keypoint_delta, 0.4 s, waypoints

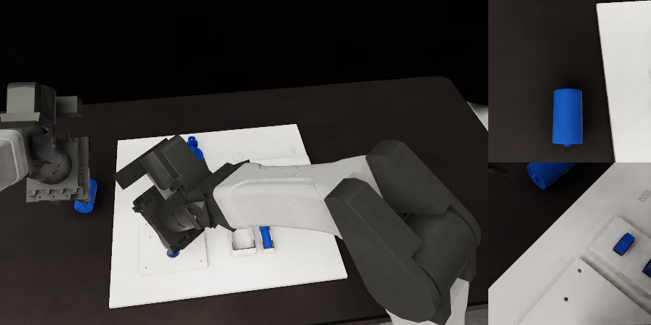R -117 661 468, -50 76 42, 65 0 76, 14. L -286 624 525, -4 82 57, 100 0 7, 45. Camera 706, 0 71 70, 100 0 0

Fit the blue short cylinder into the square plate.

R500500500509500510491500490 L497520545505499501496499500
